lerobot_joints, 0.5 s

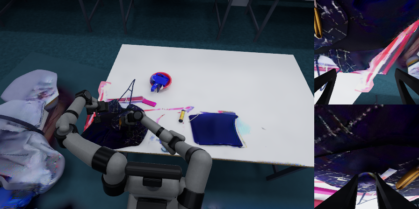R joints -26 -16 -51 -69 -98 -44 -73, 447 214 52, 35 8 -93, -21 98 1, 26. L joints -67 60 -68 -69 -64 -56 -26, 454 406 160, 18 6 -98, -29 96 0, 89. Camera -138 -15 1204, 55 3 -84, 8 -100 1
{"right_j1.pos": -26.3, "right_j2.pos": -16.4, "right_j3.pos": -51.4, "right_j4.pos": -69.2, "right_j5.pos": -97.6, "right_j6.pos": -43.9, "right_j7.pos": -73.1, "right_grip.pos": 29, "left_j1.pos": -66.7, "left_j2.pos": 60.3, "left_j3.pos": -67.5, "left_j4.pos": -68.9, "left_j5.pos": -64.2, "left_j6.pos": -56.3, "left_j7.pos": -25.7, "left_grip.pos": 99}

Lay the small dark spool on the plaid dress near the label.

{"right_j1.pos": -26.3, "right_j2.pos": -16.4, "right_j3.pos": -51.4, "right_j4.pos": -69.2, "right_j5.pos": -97.6, "right_j6.pos": -43.9, "right_j7.pos": -73.1, "right_grip.pos": 54, "left_j1.pos": -66.7, "left_j2.pos": 60.3, "left_j3.pos": -67.5, "left_j4.pos": -68.9, "left_j5.pos": -64.2, "left_j6.pos": -56.3, "left_j7.pos": -25.7, "left_grip.pos": 100}
